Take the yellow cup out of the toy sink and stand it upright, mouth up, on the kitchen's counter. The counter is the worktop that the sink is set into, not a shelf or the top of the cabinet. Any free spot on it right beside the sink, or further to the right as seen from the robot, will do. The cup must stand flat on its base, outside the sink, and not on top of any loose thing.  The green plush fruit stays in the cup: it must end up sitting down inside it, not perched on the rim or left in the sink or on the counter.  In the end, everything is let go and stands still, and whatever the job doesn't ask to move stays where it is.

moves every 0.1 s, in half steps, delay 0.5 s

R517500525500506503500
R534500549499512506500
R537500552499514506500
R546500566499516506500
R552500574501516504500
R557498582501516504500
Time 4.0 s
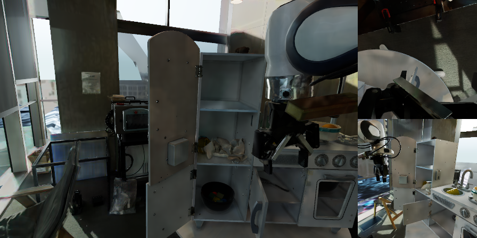C513 R561556351513599500403513481089e626486257

R547496567500512503500
R547494570500512503500
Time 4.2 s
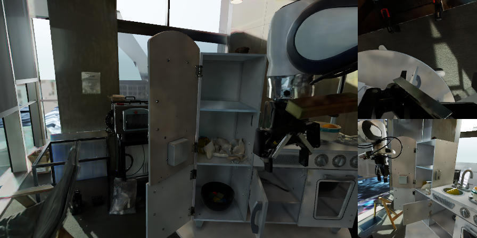C513 R562556353511599500402511484089e626486258

R548490576501512504500
R554490584501514504500
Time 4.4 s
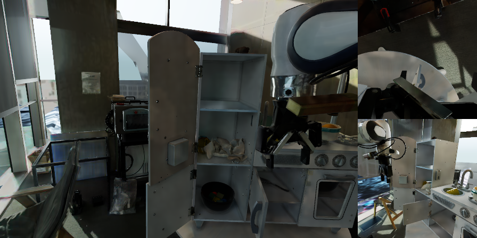C513 R566556357509600499401509489089e625486259

R545490571500510503500
R546490573498512504500
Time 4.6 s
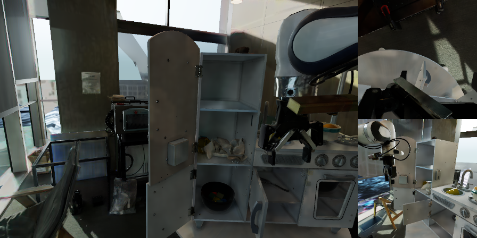C513 R570557363508600498400507494089e624485260

R548490579498514504500
R556490587499516506500
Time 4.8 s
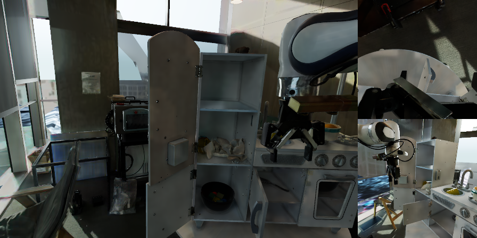C513 R573557367506600497400506498089e623484262

R546492573500512503500
R550492575500512503500
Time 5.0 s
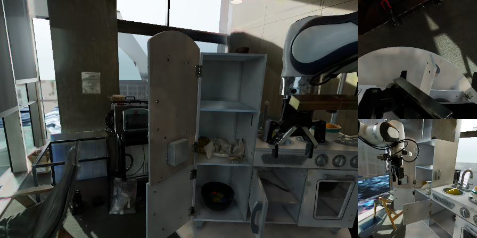C513 R576557372504600497400504503089e622483264

R550492578500512503500
R556490587501514504500
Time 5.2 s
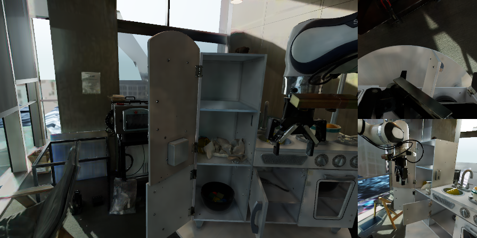C513 R579557376502600497400502507089e621482267

R548492572500510503500
R550492575498512504500
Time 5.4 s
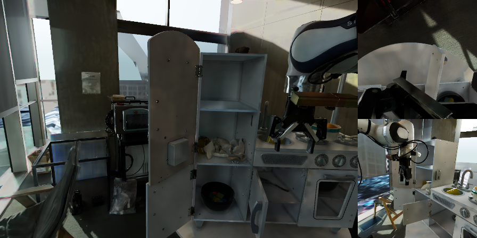C513 R583557381500600496401500511089e620481270

R551492579498514504500
R555492589499516506500
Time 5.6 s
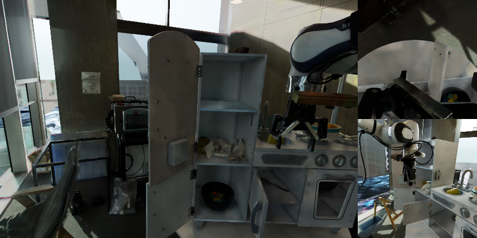C513 R587557387498600496401499516089e619479274

R543492572499512506500
R541494576499512506500
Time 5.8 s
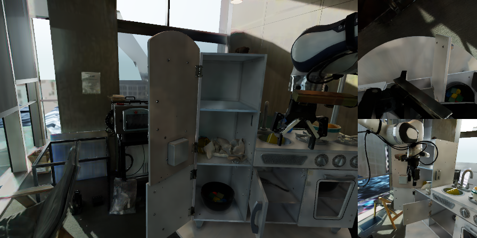C513 R590556391497600496402497520089e619479277

R539494580499514508500
R542492591499516508500
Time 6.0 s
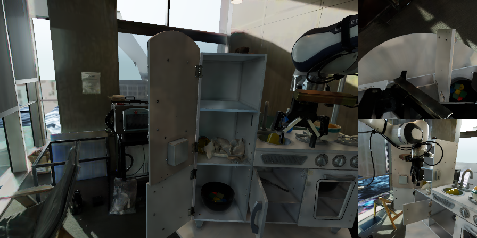C513 R593556395495600496403496523089e618478281

R533494575499512508500
R533494579499512508500
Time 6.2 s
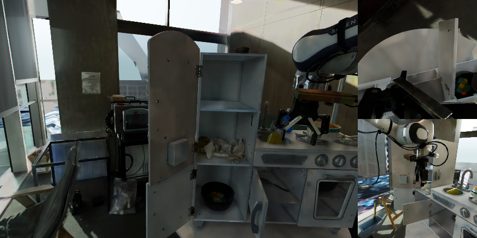C513 R598556402494600496404495529089e618477286

R533494585497512510500
R538494596498514511500
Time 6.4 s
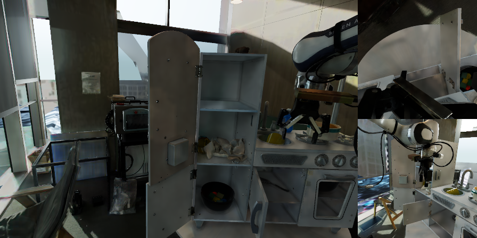C513 R601556405493600496405495531089e617477289

R531494579499512508500
R532496580499510508500
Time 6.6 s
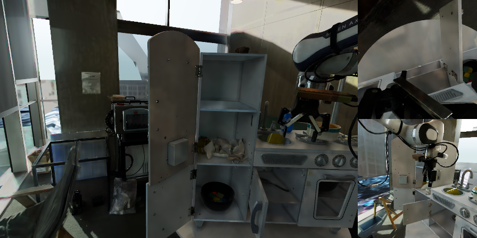C513 R605556412492600497407493536089e617477295

R530494584496510508500
R532492595497512510500
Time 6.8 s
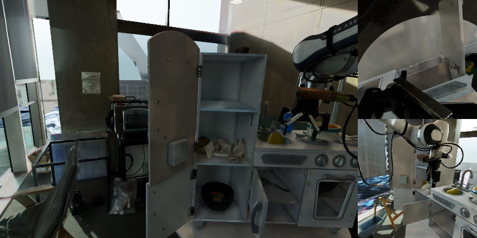C513 R607556416490599497408492539089e617477299

R527492576496510508500
R525496578496510508500
